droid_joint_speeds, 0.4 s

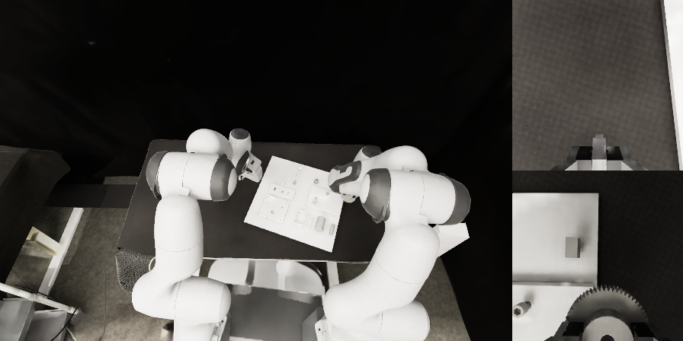R joints -7 23 -1 -133 1 154 52, 512 -314 73, -2 1 -100, -26 -97 -1, 33. L joints -3 31 -5 -119 8 149 54, 575 167 63, -1 3 -100, -40 -92 -2, 9. Camera -145 49 1152, 57 4 -82, 7 -100 1

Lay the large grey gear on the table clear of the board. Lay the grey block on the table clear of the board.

[-0.10, -0.10, -0.04, -0.26, -0.01, 0.14, -0.15, 1.00, 0.13, -0.11, 0.06, -0.24, -0.03, 0.13, 0.07, 1.00]
